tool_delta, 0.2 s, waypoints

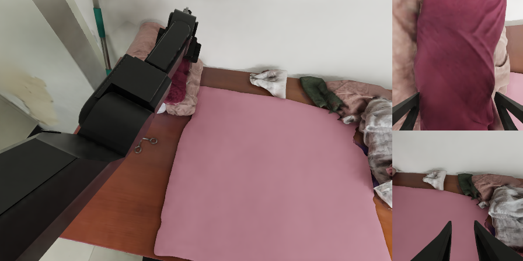R 483 318 212, 1 48 88, 100 3 -3, 29. L -68 405 554, -20 87 46, 95 28 -12, 96. Base. Camera 579, 0 86 51, 100 -1 0

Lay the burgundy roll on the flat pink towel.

R499522494496499500501 L501502492498499500460 B500500500
